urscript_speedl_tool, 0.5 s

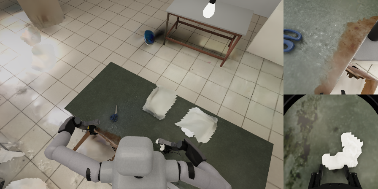R 195 1379 313, -39 91 14, 33 -1 94, 48. L -412 1361 458, 42 91 4, 10 0 -100, 40. Camera 1394, 0 85 53, 100 0 0

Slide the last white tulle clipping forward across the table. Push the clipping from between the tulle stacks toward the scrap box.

speedl(in_tool([0.054, 0.000, 0.024, 0.00, 0.00, 0.00]), a=5) # right
rq_move(82) # right
speedl(in_tool([0.003, -0.003, -0.004, 0.00, 0.00, 0.00]), a=5) # left
rq_move(112) # left
